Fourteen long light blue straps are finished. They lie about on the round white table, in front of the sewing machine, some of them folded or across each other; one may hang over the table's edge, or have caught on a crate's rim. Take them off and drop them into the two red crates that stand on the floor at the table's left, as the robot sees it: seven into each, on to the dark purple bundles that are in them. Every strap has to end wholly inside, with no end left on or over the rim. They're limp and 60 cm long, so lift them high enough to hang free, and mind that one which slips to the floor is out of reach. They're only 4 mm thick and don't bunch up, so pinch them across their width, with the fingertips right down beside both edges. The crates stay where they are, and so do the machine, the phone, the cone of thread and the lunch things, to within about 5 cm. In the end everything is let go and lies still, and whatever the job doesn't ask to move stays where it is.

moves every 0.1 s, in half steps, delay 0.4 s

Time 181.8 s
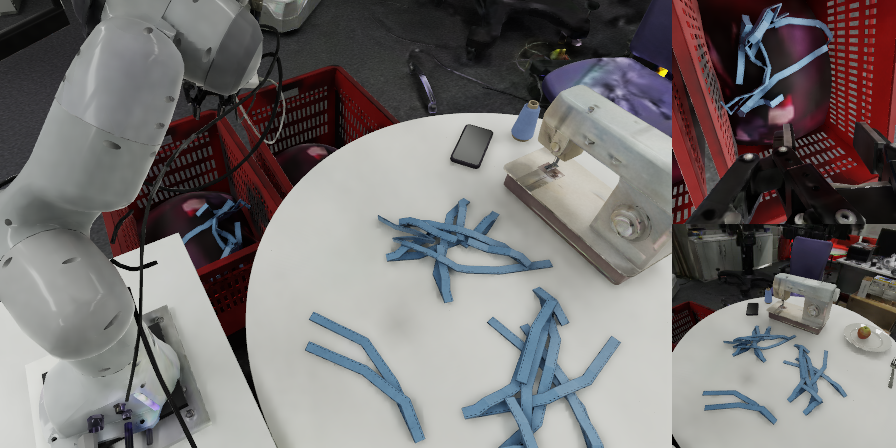C550 R424684484473596493411472463050e453567382

R743508322510492489500e517442406
R659502372509494492500e505456434
R648498357508494490500e497456432
R648494334508492490500e491454429
R668492289507492489500e488450417
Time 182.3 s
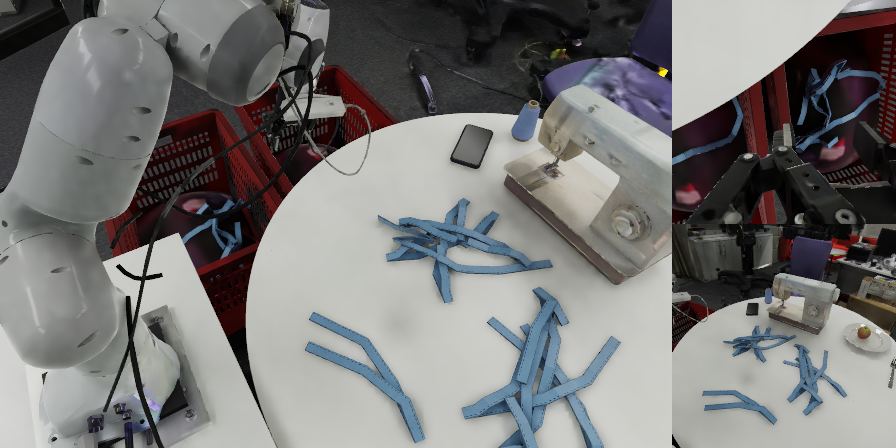C550 R474689461479598496411480459050e461560368

R623490339507496491500e487462435
R615488321508496490500e484462433
R601486306508496490500e477460433
R600484267508496490500e468458426
R593480241507498489500e462456420
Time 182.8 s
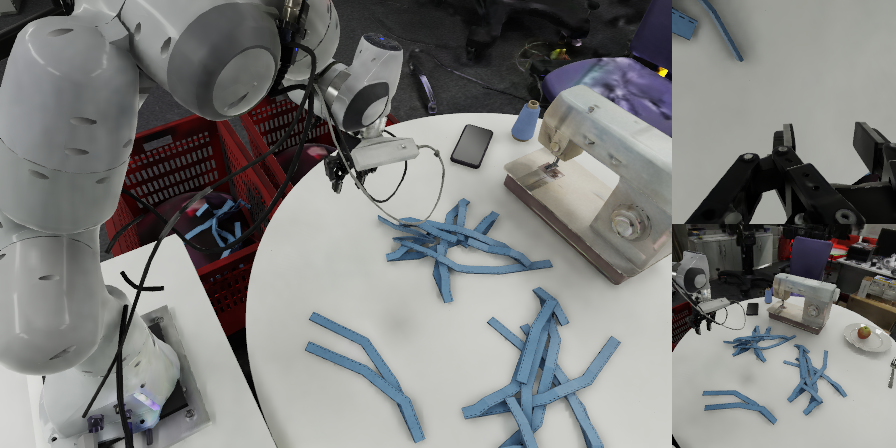C550 R510689426485599496411485457050e463552353

R572476237506498487500e456458421
R544474251506498487500e450460432
R519474273506496487500e447464441
R501474297505496488500e445468451
R490476322505496488500e446472460
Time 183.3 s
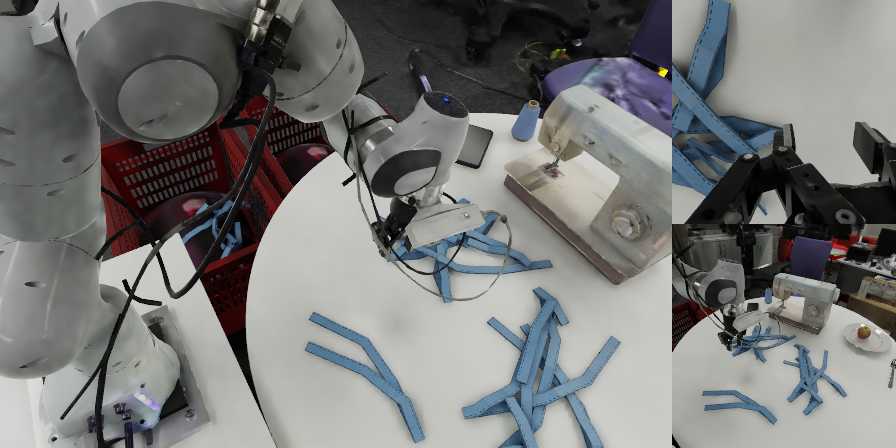C550 R531688380490599498410490458050e460546338

R482478348505498488500e451476468
R481480374503498489500e455480475
R483482401503496489500e464484482
R488486428504496491500e472488488
R494490459502494492500e480492493
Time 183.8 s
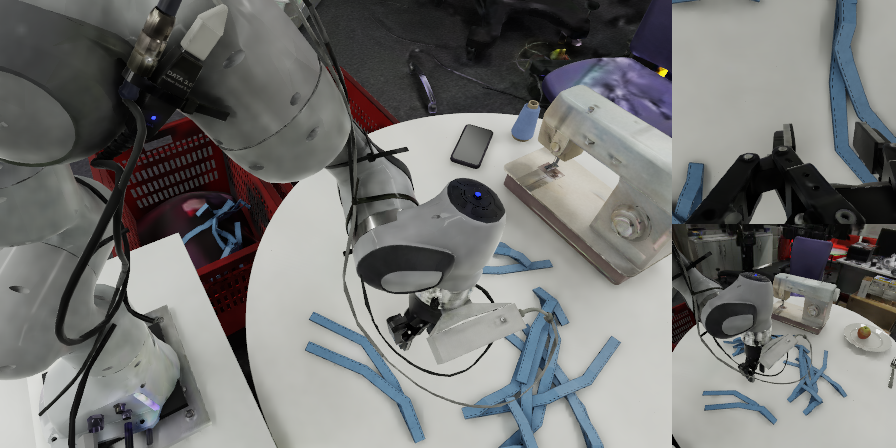C550 R534684334495600499409495460050e452540326

R505492485503494494500e490496499
R511494503503494494500
R516496507503494494500
R517496509501496495500
R517496509501496495500
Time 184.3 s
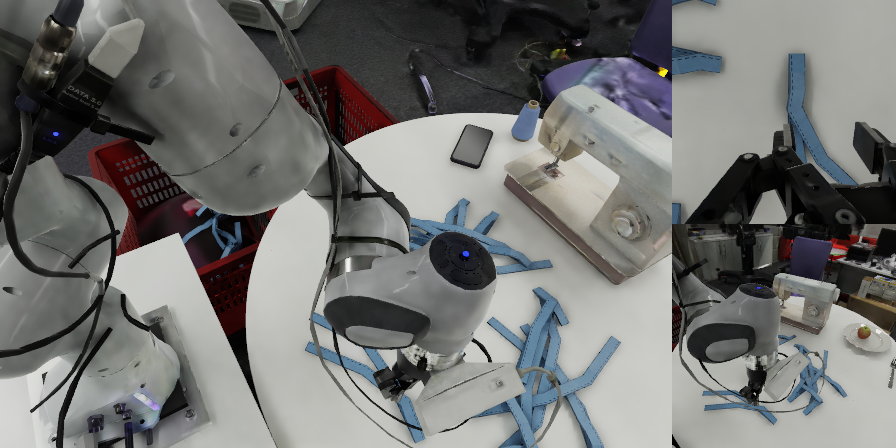C550 R529682315498600499408497461050e446537322

R518496508501496495500
R514498508502496496500
R511498507
R506500503
R505500501
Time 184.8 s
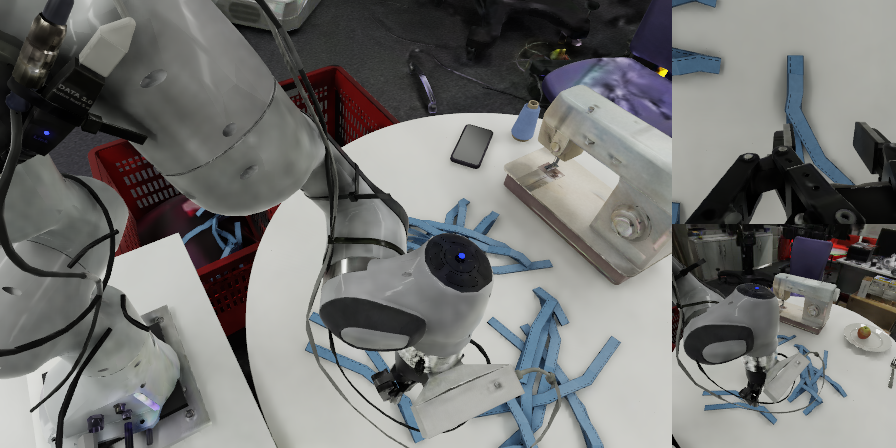C550 R529682314499600499408499460050e445537322

R504500500
R504500500
hold
hold
hold
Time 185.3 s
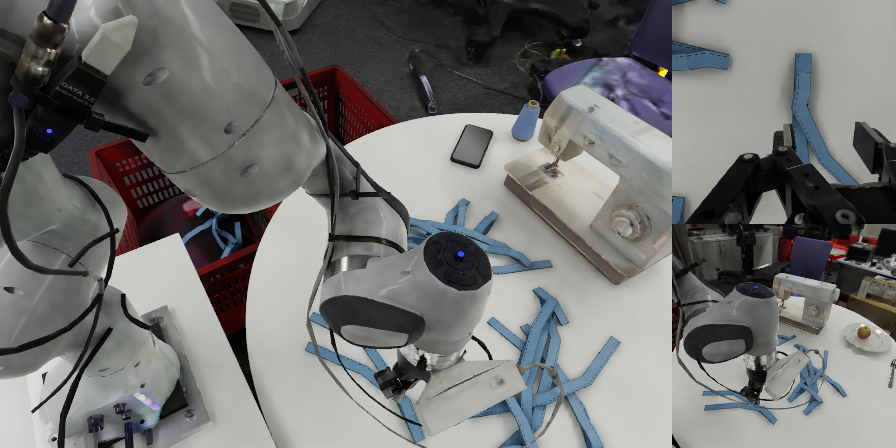C550 R530681315500600500409500459050e445537323

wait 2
R502518499
R506534499
R510560497501504502500
R514580496
R515594498
R515600498500504500500
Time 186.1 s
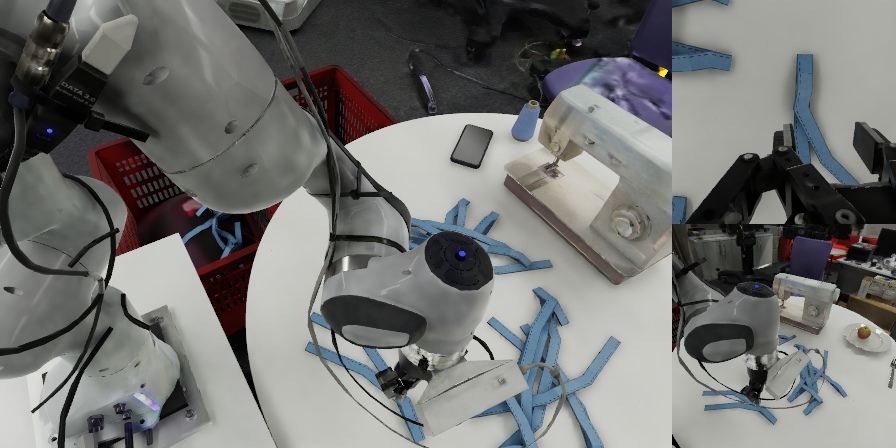C550 R530681315500600500409500459050e446537323

R512602500
R509600499
R507586500
R507574500
R508554502
